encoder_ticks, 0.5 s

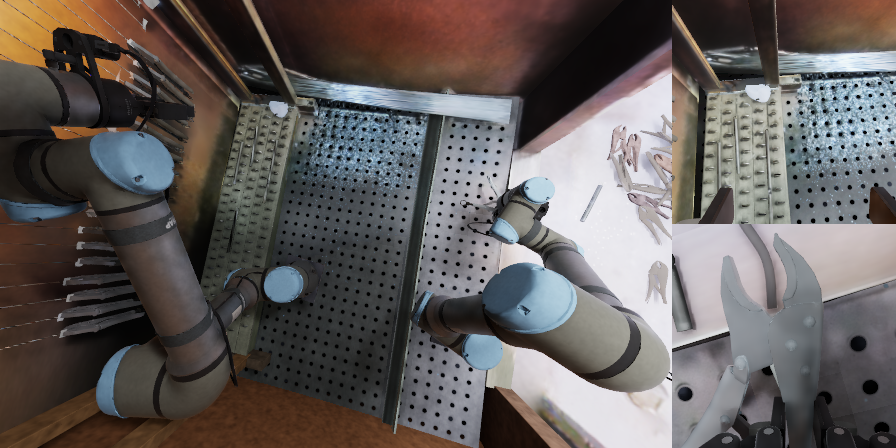R joints 72 -72 128 -149 -96 -277, 472 -363 131, -1 -14 -99, -98 19 -2, 21. L joints 109 -107 78 -87 -97 16, 370 546 718, 48 0 -88, 2 -100 1, 87. Camera 186 61 1165, 7 17 -98, 27 -95 -14
2867,1230,3504,352,951,-1108,21,3288,827,2936,1057,939,2227,87

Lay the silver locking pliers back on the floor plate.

2866,1185,3491,409,951,-1109,0,3288,827,2936,1057,939,2227,87
